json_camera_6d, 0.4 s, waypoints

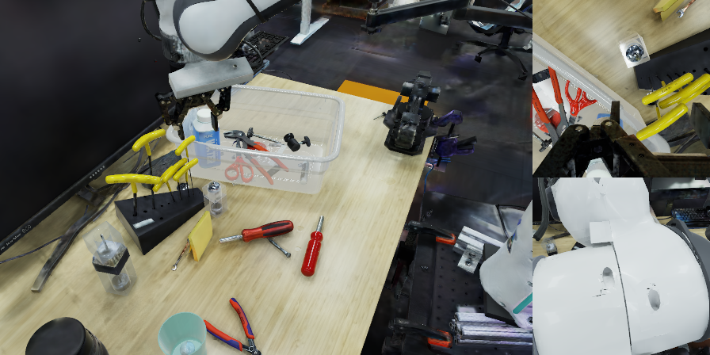R -137 -94 820, -2 73 69, -90 29 -33, 66. Camera 690, 0 -74 -67
{"arm": {"position": [-0.137, -0.094, 0.820], "rotation": [0.443, 0.622, -0.646, -0.896, 0.293, -0.333], "gripper": 0.066}}

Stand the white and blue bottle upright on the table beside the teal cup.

{"arm": {"position": [-0.146, -0.201, 0.934], "rotation": [0.465, 0.590, -0.660, -0.885, 0.314, -0.343], "gripper": 0.066}}
